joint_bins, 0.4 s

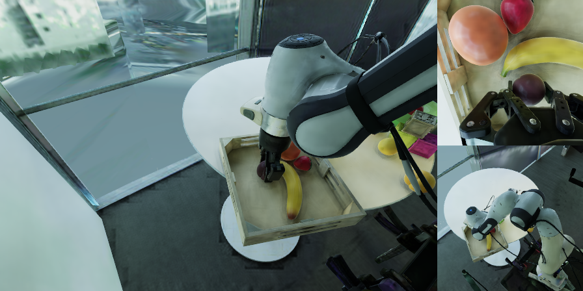R joints 0 27 14 -123 -12 149 -36, 546 149 29, -1 0 -100, -87 49 1, 55. Camera 315 453 503, 59 -37 -72, -53 -85 0

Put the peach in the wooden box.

128 128 128 128 128 128 128 205
